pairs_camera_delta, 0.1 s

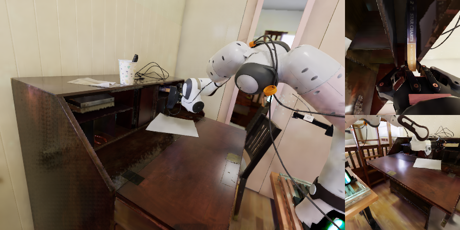R 14 -170 1158, -36 -37 86, 17 -93 -33, 30. Camera 417, 15 -93 -33

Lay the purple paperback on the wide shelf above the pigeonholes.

position x=-29 y=+19 z=+16 rotation rx=-0.1 ry=-0.6 rz=-1.5 grip=-30
